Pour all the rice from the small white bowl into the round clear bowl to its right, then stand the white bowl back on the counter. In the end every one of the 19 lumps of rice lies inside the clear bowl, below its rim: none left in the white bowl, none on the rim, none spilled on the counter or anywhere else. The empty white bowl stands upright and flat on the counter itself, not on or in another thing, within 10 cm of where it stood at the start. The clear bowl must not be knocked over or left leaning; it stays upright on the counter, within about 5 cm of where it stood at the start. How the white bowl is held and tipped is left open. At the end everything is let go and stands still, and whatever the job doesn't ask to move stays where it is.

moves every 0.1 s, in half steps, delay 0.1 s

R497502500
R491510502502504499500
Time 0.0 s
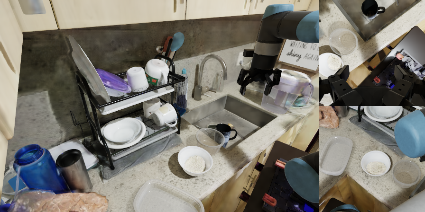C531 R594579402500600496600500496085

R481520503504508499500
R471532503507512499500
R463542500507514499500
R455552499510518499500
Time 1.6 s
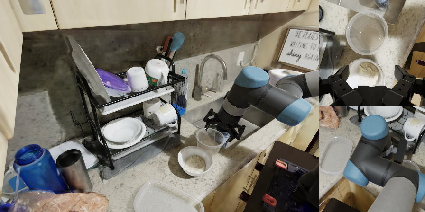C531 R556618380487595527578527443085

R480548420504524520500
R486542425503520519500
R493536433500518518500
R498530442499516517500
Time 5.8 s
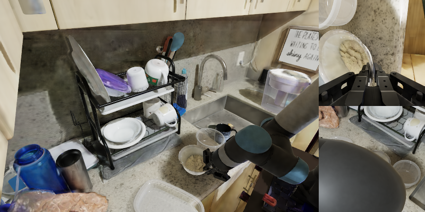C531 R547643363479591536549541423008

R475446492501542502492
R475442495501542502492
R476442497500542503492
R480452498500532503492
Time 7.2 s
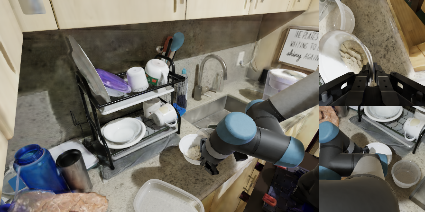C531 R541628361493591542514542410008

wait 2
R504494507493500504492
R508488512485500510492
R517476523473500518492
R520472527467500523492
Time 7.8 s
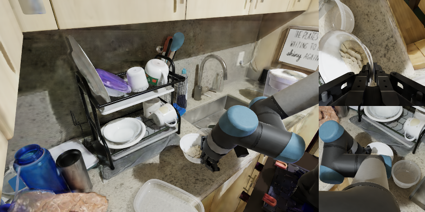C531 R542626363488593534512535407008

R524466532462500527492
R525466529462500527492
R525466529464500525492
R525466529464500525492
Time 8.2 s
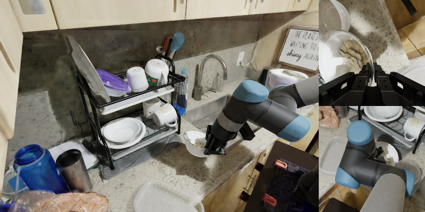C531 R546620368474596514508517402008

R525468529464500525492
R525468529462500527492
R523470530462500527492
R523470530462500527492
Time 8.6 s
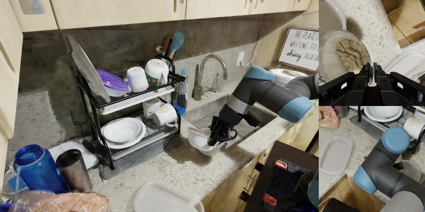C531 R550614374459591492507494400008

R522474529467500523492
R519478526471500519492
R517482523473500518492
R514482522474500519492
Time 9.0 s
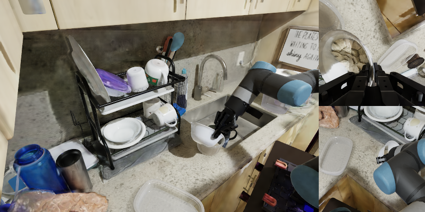C531 R554610379446579472510473404008

R514486522474500519492
R514488525474500519492
R516490525471502519492
R515490527473502520492
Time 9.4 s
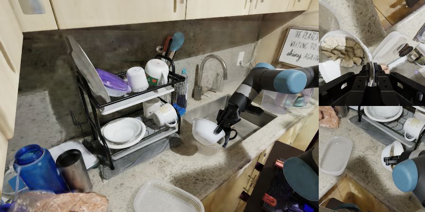C531 R557608383438568461514460409008

R516492525473500520492
R514494525474500519492
R510496518482500513492
R509498516483502511492
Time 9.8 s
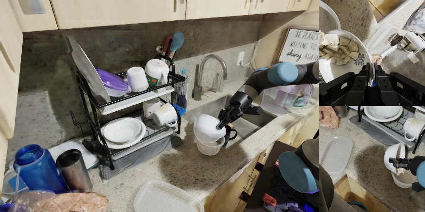C531 R560607387431553451519448417008

R510498515483500511492
R511498519480500514492
R510498518482500513492
R509500516483502511492
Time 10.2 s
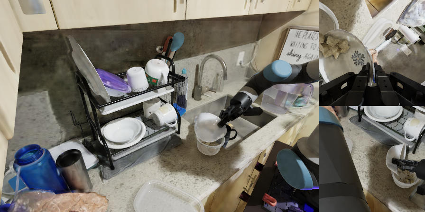C531 R561606389427542446523441423008

R507500515486502509492
R506500513489500509492
R505498509492500506492
R505498509492500506492
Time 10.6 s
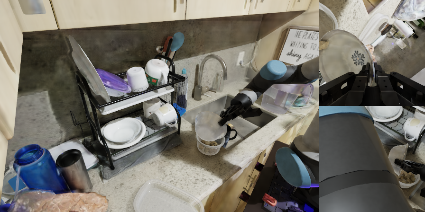C531 R563606392425533443527436428008

R505498509491502505492
R505500512490502506492
R505500509491502505492
R504500507492500506492
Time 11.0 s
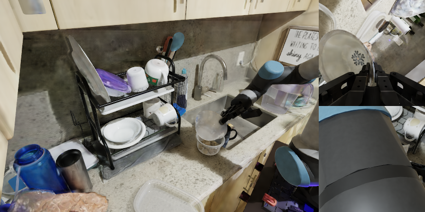C531 R564606393424528442529433431008

R504500507494500505492
R504500507494500505492
R504500507494500502492
R504500505494500502492
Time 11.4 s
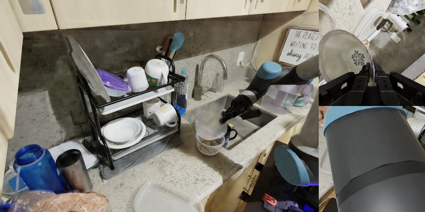C531 R564606394423523441531432434008

R504500505494500502492
R504500505495500504492
R502500506495500504492
R502500506494500502492
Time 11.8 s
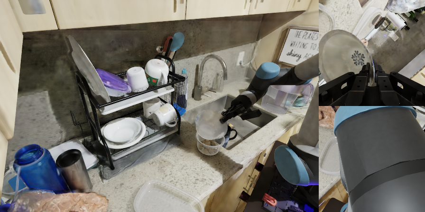C531 R565606395423520440532431436008

R504500505493500504492
R505500506493502504492
R504502505495502504492
R502500506495500504492
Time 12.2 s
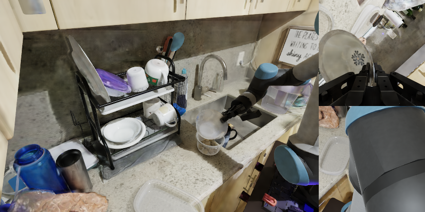C531 R566606396422516440533429438008

R501500504
hold
hold
hold
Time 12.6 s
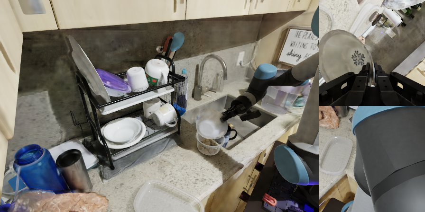C531 R566606396422514439535429439008

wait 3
R498498494507498496492
R494496490516498494492
R489492481526494491492
R486492475531494490492
R484494472534492487492
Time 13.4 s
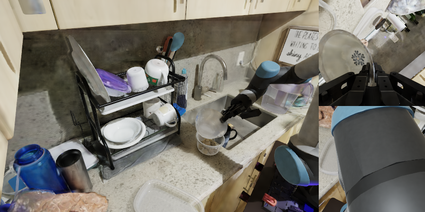C531 R565605395424524440533435432008

R484498472534492487492
R484502472534492487492
R484504469534492487492
R484506469534492487492
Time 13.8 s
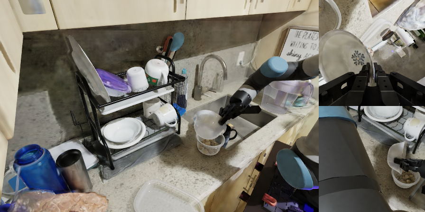C531 R561605389430545444532450420008

R485508470534492487492
R485512473534492487492
R485514473534492487492
R485516473534492487492
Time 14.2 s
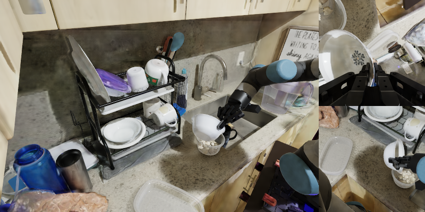C531 R559606385437562452533466412008

R488518473534492487492
R486518475534492487492
R488520476534492487492
R488520476534492487492
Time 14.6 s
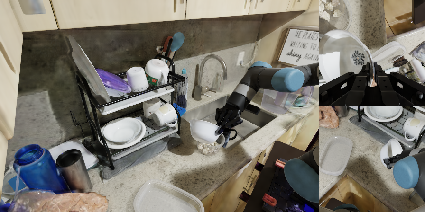C531 R557609382444574463535480408008

R489522478534492487492
R489522478534492487492
R489522478534492487492
R490522479535492489492
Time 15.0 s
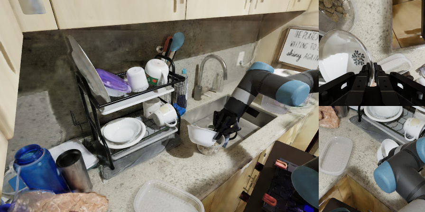C531 R554614378454586480539499408008

R489522481535492489492
R490524482532492488492
R490524479532492488492
R492526481534492487492
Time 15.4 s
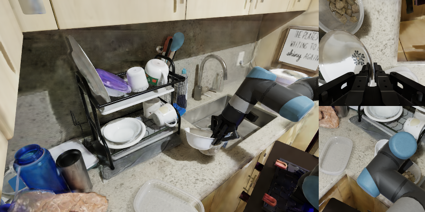C531 R552617375461592497545516412008

R492526481534492487492
R491526484534492487492
R493526482532492488492
R493526482529494488492
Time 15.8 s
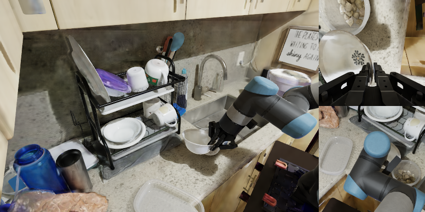C531 R550622372468593515551531420008

R493528482526494491492
R491528484522494492492
R493528485519494494492
R494528484513496494492
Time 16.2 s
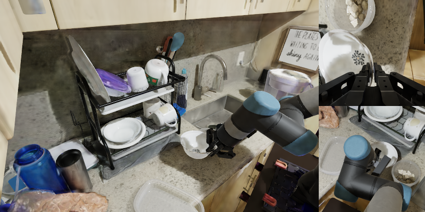C531 R549627370472592528556539427008

R494526484510498497492
R494528484506500498492
R493528485
R493528485
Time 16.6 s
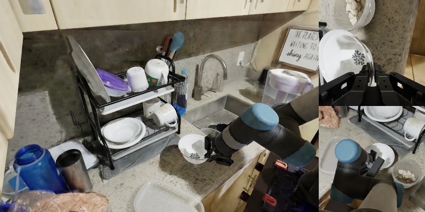C531 R547631367474591532557542429008

R493528485
R496528485
R497530487
R497530487
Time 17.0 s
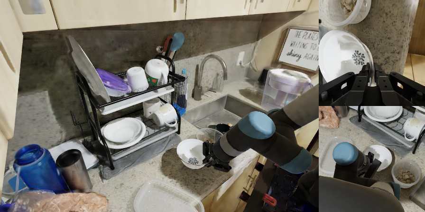C531 R546636365474591533557542429008

R497530487
R497530487
R497530490
R497528490
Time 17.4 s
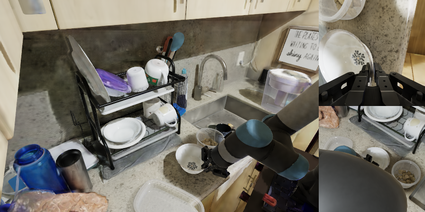C531 R545642363474591533557542429008

R498526491
R501518492
R502514496
R502506496500500500522
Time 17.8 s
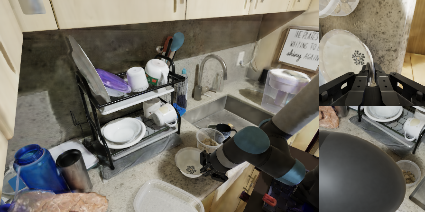C531 R544645362474591533557542429008

R503506497500500500522
R503504497502500499522
R503502497502500499513
R508484491
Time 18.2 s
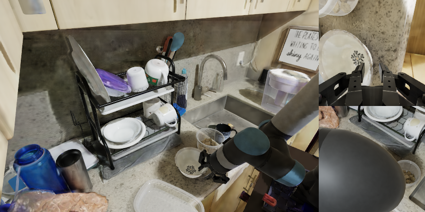C531 R544646362474591533557542429029

R513464484
R521432475508504491516
R527414470516510481516
R530400467521516475540
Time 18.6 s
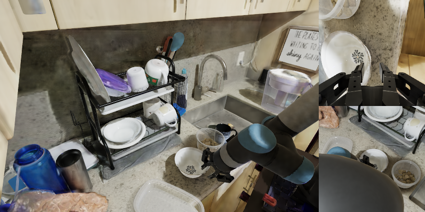C531 R547638359478591536557541429036

R528400468523516475538
R521420475519512479539
R516438481514508486527
R508470491506504495515
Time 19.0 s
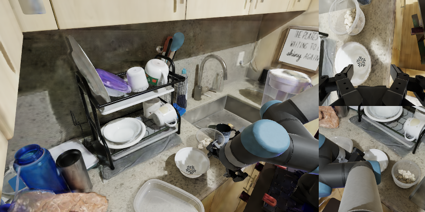C531 R552623354496588548558541429076

R502486496
hold
hold
hold
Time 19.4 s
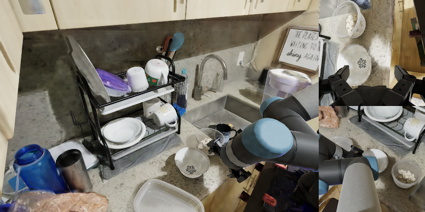C531 R552620353498587550557542430085

hold
hold
hold
hold
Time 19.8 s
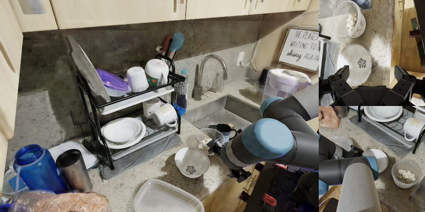C531 R552620353498587550557542430085

hold
hold
hold
hold
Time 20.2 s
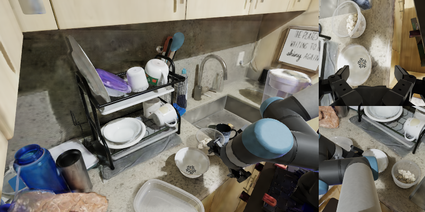C531 R552620353498587550557542430085

hold
hold
hold
hold
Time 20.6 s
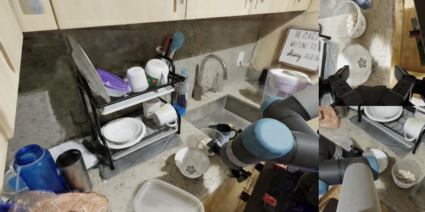C531 R552620353498587550557542430085

done
